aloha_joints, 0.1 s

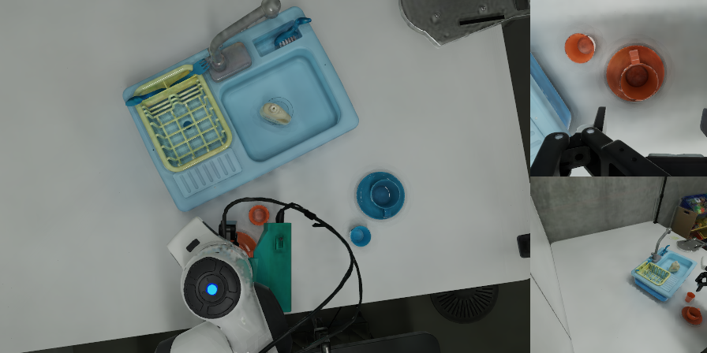R joints -20 9 22 -157 -17 165 -61, 389 38 159, 0 0 -100, -98 18 0, 87. Camera 459 -38 1154, 7 -1 -100, -17 -99 0
[-0.354, 0.165, 0.385, -2.733, -0.293, 2.874, -1.059, 1.00]

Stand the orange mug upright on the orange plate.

[-0.352, 0.173, 0.382, -2.729, -0.297, 2.877, -1.055, 1.00]
